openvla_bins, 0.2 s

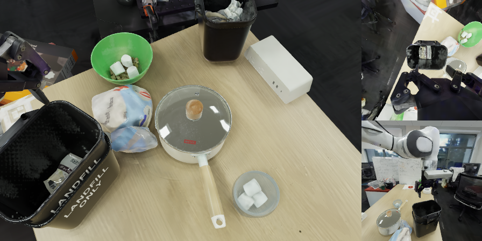R -212 8 363, -1 45 89, 55 -74 38, 89. Camera 632, 0 -45 -89

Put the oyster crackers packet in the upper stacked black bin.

128 128 129 128 128 128 255
